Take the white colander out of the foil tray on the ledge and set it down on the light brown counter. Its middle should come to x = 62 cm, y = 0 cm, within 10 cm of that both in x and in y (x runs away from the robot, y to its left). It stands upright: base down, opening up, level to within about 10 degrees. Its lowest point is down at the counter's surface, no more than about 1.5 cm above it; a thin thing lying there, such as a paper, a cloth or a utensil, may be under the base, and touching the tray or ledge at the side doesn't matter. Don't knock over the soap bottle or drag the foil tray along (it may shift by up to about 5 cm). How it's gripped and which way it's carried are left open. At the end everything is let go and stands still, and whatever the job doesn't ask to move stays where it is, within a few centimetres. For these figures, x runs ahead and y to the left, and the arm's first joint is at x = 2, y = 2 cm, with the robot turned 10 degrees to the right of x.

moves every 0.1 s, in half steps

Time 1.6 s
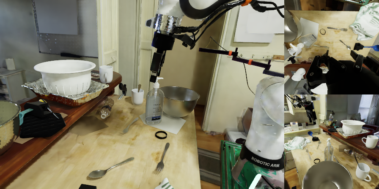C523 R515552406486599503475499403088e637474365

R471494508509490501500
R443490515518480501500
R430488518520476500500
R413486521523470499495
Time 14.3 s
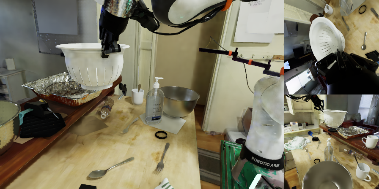C523 R471527396468577555540563434011e611470368

R587538449503516503490
R582544453504516505490
R572558459502516506490
R565568464502518506490
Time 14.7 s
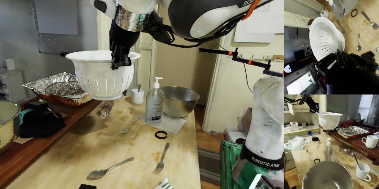C523 R480534388472577558536564432011e617470366

R559574469502518504490
R546580474503516503490
R537582480504516505490
R526586485504516505490
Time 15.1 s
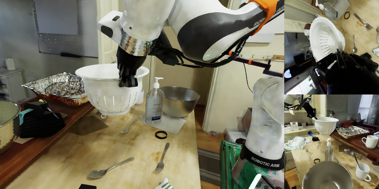C523 R487547382477577559531564429011e618470364

R514560492504510505490
R501564497505510507490
R493568499505510507490
R488582498505512507490
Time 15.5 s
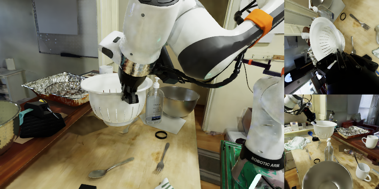C523 R489559380481577562526564428011e613470365

R489566500503508507490
R486570504502506506490
R485574506503506507490
R487584505503506507490
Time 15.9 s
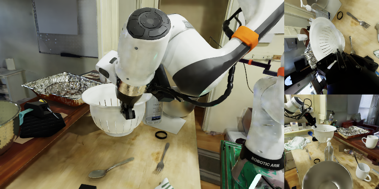C523 R488571380483576562524565427011e605470366

R489566505503504507490
R491570504502502506490
R491568504502500506490
R493570505502500506490
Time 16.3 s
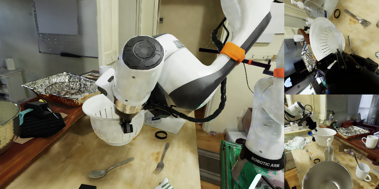C523 R488580380484576563523565427011e598471368

R495566504502500506490
R495558504502500506490
R494546502502498506490
R496536502503498507490
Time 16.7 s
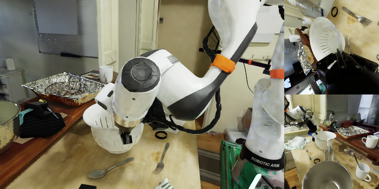C523 R487591380485576563523565427011e591472370

R497528503503498507490
R497522503503500507490
R499516503502500506490
R499514503500500506490
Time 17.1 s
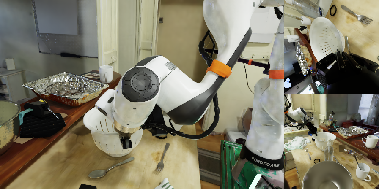C523 R487594380485576563522565427011e588473371

R497514503500498506490
R497516503502498506490
R498514505502498506490
R500510504502498506490
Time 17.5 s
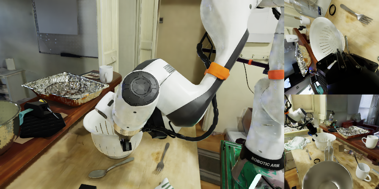C523 R487596380484576563523565427011e587474372

R498504505502500506490
R499502503502500506490
R499502503502500506490
R499502503
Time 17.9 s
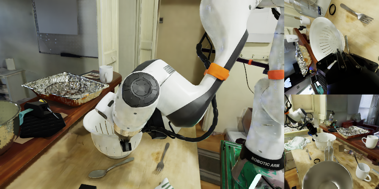C523 R487596380484576563522565427011e587474372

hold
hold
hold
hold
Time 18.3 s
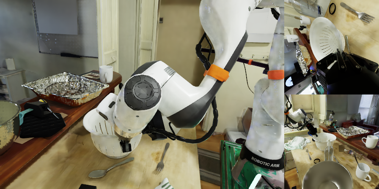C523 R487597380483575564521566428011e586474372

hold
hold
hold
hold
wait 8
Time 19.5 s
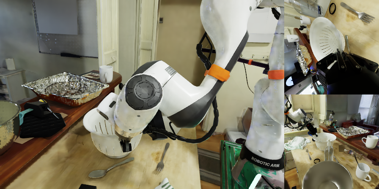C523 R487597380482575564521566428011e587474372

hold
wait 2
R500500500500500500524
R500500500500500500524
R500500500500500500523
